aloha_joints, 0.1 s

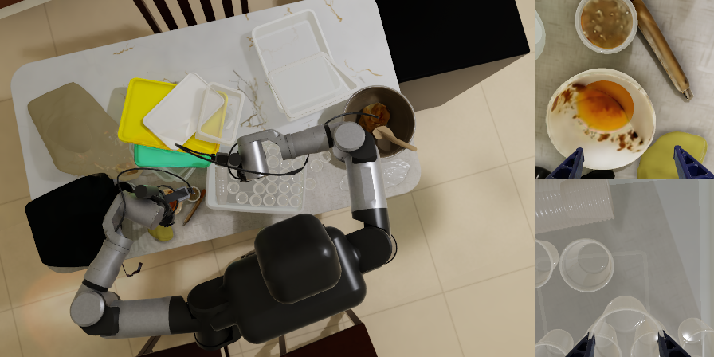R joints -87 -35 75 -98 -78 76 -68, 355 11 102, 9 18 -98, 88 -47 0, 41. L joints -48 88 -47 -118 88 76 130, 312 305 125, 1 -9 -100, -100 -9 0, 59. Camera 185 -8 1410, 8 -3 -100, -36 -93 0
[-0.846, 1.536, -0.827, -2.057, 1.535, 1.318, 2.268, 0.57, -1.527, -0.618, 1.309, -1.711, -1.368, 1.321, -1.191, 0.40]

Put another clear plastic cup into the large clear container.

[-0.846, 1.536, -0.827, -2.057, 1.535, 1.318, 2.268, 0.58, -1.493, -0.599, 1.340, -1.685, -1.326, 1.283, -1.200, 0.37]
